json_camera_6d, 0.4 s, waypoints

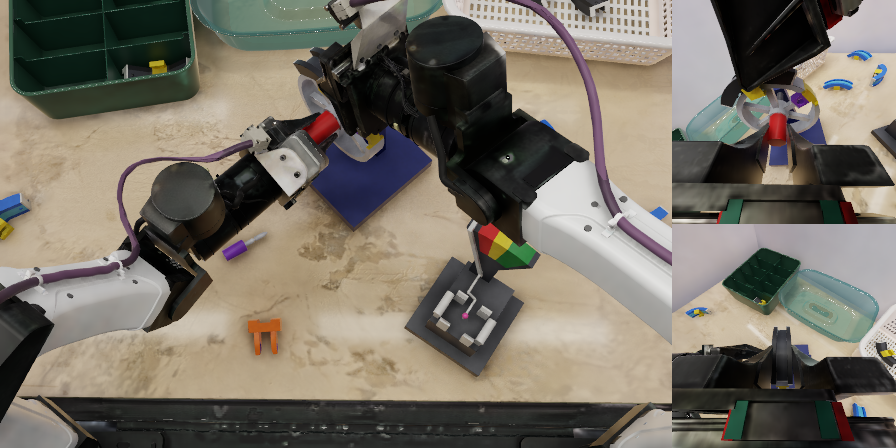R 0 -153 702, -62 -54 57, 74 -63 22, 30. L -17 -105 769, 73 -65 23, 65 75 6, 24. Camera 848, -1 -33 -94
{"right": {"position": [0.000, -0.153, 0.702], "rotation": [-0.242, -0.556, -0.795, 0.745, -0.632, 0.215], "gripper": 0.030}, "left": {"position": [-0.017, -0.105, 0.769], "rotation": [0.211, -0.111, -0.971, 0.654, 0.754, 0.056], "gripper": 0.024}}

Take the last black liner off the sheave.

{"right": {"position": [0.003, -0.147, 0.698], "rotation": [-0.203, -0.518, -0.831, 0.739, -0.637, 0.216], "gripper": 0.016}, "left": {"position": [-0.012, -0.103, 0.765], "rotation": [-0.220, -0.538, -0.813, 0.633, 0.555, -0.539], "gripper": 0.009}}
